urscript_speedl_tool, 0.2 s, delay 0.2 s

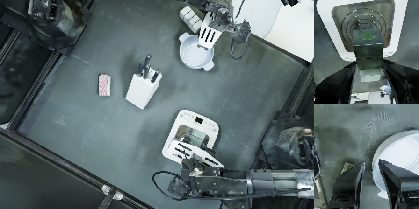R 165 740 301, 2 100 -1, -40 -1 -92, 21. L 116 672 -63, 12 96 25, -89 -1 46, 37. Camera 784, 0 100 8, 100 0 0

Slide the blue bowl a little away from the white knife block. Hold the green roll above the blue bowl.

speedl(in_tool([0.002, -0.001, -0.007, 0.00, 0.00, 0.00]), a=5) # right
rq_move(172) # right
speedl(in_tool([0.000, 0.000, 0.000, 0.00, 0.00, 0.00]), a=5) # left
rq_move(167) # left
